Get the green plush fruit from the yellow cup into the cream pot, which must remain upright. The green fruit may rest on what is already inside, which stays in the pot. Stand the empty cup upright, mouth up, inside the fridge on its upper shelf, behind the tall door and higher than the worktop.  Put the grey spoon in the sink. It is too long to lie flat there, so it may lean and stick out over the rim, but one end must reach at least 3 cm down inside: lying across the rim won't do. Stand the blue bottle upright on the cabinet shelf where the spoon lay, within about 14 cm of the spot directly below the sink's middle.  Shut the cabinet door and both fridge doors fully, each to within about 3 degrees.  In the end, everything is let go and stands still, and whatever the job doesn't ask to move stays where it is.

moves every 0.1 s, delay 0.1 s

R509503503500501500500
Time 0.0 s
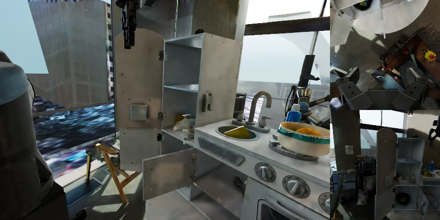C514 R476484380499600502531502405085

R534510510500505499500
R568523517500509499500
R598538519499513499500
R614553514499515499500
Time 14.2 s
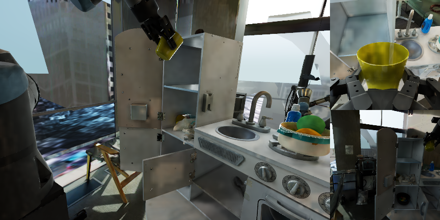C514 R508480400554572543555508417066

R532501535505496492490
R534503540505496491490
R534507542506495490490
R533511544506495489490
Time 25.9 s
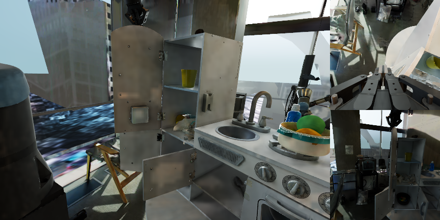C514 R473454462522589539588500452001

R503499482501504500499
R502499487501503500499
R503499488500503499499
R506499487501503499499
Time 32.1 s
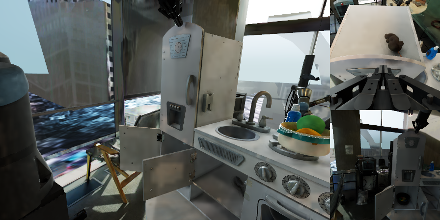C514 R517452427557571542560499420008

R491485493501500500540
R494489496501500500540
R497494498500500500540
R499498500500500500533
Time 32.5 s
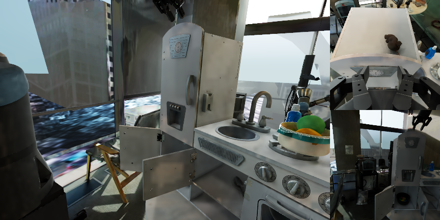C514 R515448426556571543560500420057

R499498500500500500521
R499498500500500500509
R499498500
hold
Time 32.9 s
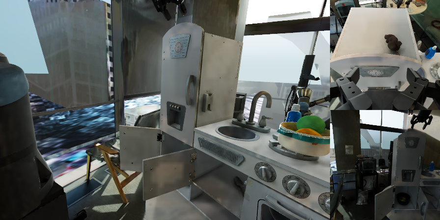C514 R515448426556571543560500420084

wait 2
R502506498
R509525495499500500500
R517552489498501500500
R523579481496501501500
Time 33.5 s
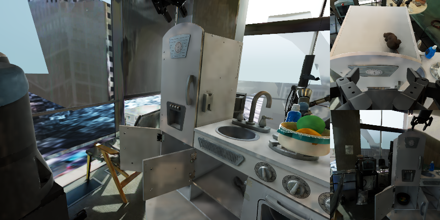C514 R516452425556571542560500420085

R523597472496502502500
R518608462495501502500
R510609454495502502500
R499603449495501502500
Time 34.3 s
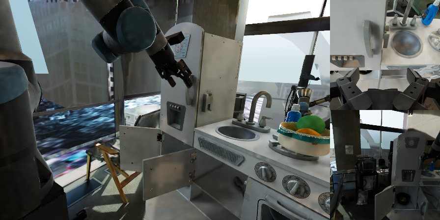C514 R520516397556576533557494418085

R493517489
R498506496
R499503498
R499503499
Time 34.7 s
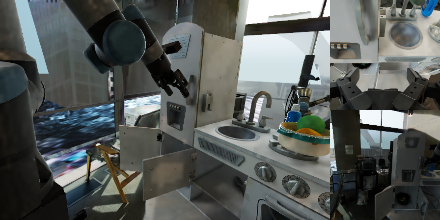C514 R518522393555577532557494418085

R499503499
R499503499
hold
hold
hold
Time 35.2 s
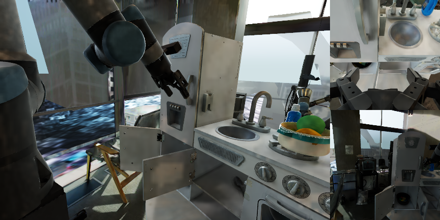C514 R518522393555577532557494418085

hold
R502502500
R506506501
R514513502
R521520503501501499500
R528527502
R531534501502501498500
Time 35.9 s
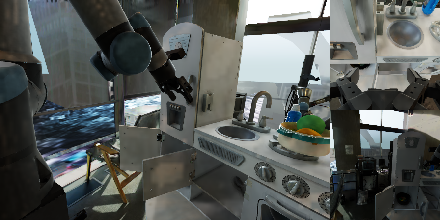C514 R523528393555577532557494418085

R534541499502501498500
R533549497503502498500
R532554494503502498500
R528559490503502498500
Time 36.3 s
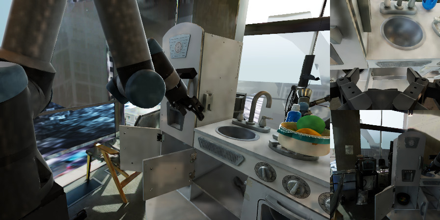C514 R534543392557575533555495417085

R523562486502501497500
R516564483502501497500
R509564481502501497500
R501562479503502497500
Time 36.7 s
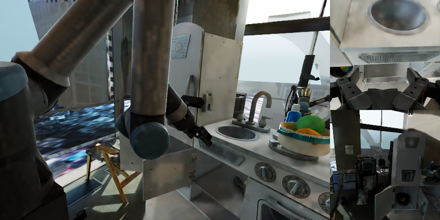C514 R541565387560572535554495416085

R495559478502502497500
R489554479502502497500
R485549480502501498500
R482542482502501498500
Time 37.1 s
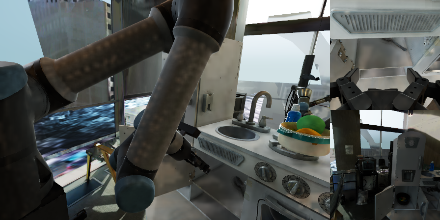C514 R539586380564569535552496415085

R481535484
R483527487501501498500
R487519490
R492511494
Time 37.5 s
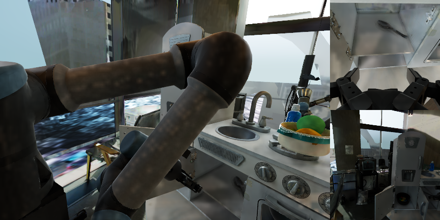C514 R532598374565567536551496414085

R497505498
hold
hold
hold
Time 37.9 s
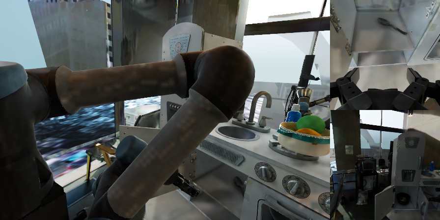C514 R531600373566566536551496414085

hold
R504503502
R515510506501500498500
R531519513503499496500
R547526520505498493500
R559529526507497493500
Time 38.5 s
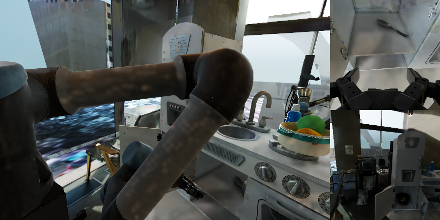C514 R538604376568563538551496414085

R567529530507497492500
R572525532508497492500
R571520532507496492500
R567514531507496493500
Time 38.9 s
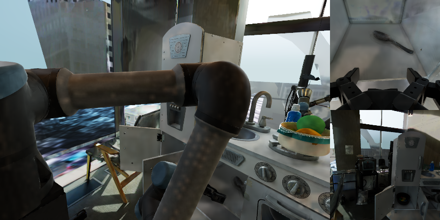C514 R562614386572552545554498416085

R558508528506496494500
R544504523505498495500
R527501515503498497500
R511501507
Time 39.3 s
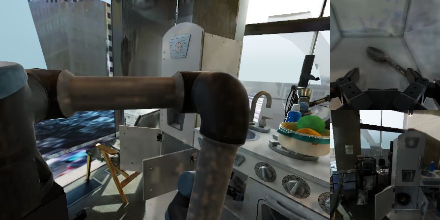C514 R582617396574543552557500418085

R503501502
hold
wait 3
R509504506
R526509516500502500500
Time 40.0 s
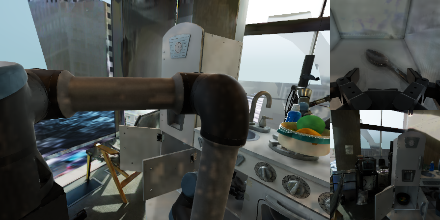C514 R584617397574542553558500419085

R533511521
R522507514
R506502505
hold
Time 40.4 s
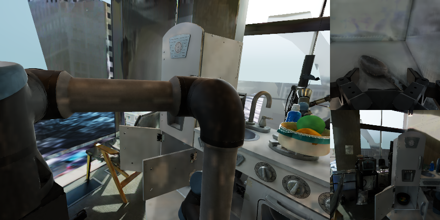C514 R593620402575542551557500418085

hold
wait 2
R502499500500500500486
R503499499500500500486
R503499499500500500486
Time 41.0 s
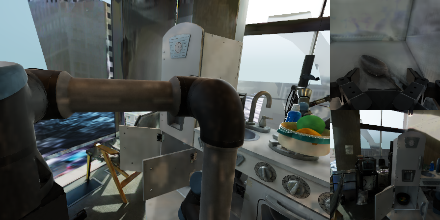C514 R593620402575543551557500418077

R503498499500500500485
R504498499500500499485
R505498499500500499487
R505498499500500499485
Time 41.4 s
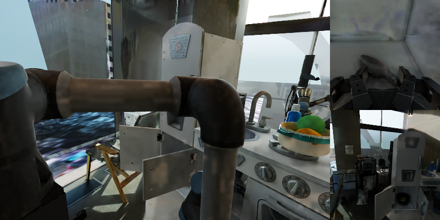C514 R594620402575543551557500418056

R504498498500500500485
R504498498500500500486
R503498498
R503498499500500500460
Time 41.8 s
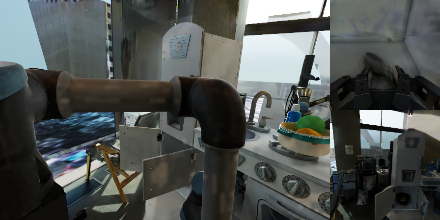C514 R595620401575542551557500418041

R502498499500500500460
R502498500500500500460
R502498500500500499476
R502498500500500499491
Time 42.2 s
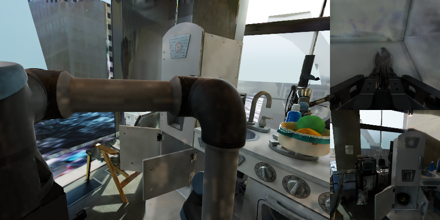C514 R595620401575543551557500418008

R501499500500500500493
R500500500500500500493
R500500500500500500493
hold
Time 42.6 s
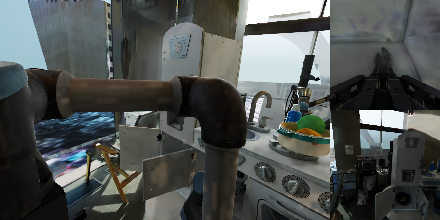C514 R595620401575542551557500418007

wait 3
R500498500
R500495500
R500496500
R500497500
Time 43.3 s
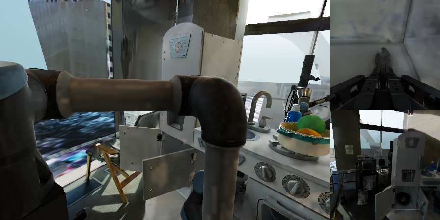C514 R595619401575542551557500418007

hold
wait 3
R498499498500501499493
R490498494499503498493
R478496487498506497493
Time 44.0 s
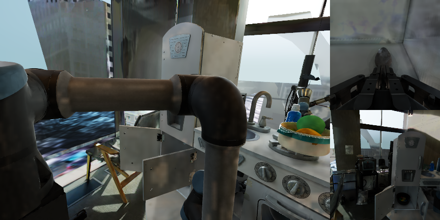C514 R595618401575542551556500417007

R464494480497509496493
R453488472497511495493
R445482466497513493493
R438474460498515492493
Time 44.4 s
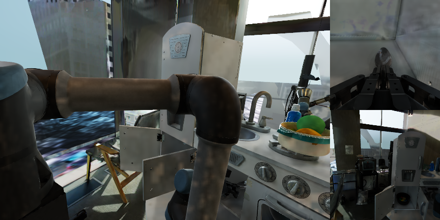C514 R582615393583539540546494411007

R434467456498516492493
R431460451498517492493
R431455450498516492493
R434450450499516492493
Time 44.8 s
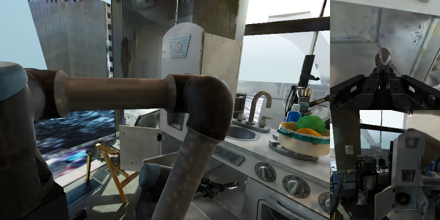C514 R558602376593531521526487404007

R438450452500515493493
R446453457501514493493
R455458464501511494493
R466467472501508496493
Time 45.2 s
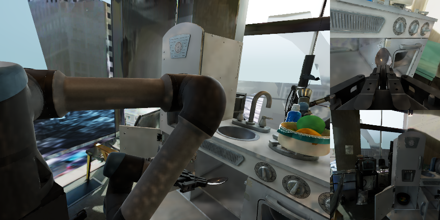C514 R537584360598521503507486401007

R478480482500505498493
R490492492
R496499499
R499502500
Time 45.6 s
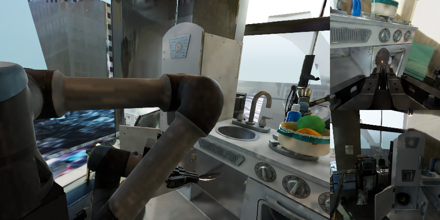C514 R530577354598518497500486401007

R499502500
hold
hold
hold
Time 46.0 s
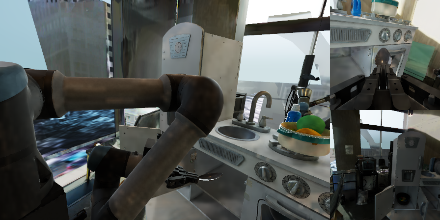C514 R530577354598518497500486401007

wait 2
R502498502
R510491505
R521480511500500501493
R531468516499500501493
R537456520499500502493
R539446522
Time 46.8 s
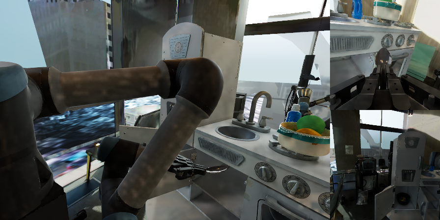C514 R538570358598520497500485401007

R536437522499499502493
R531432522498499502493
R524428519498499502493
R517428517499500501493
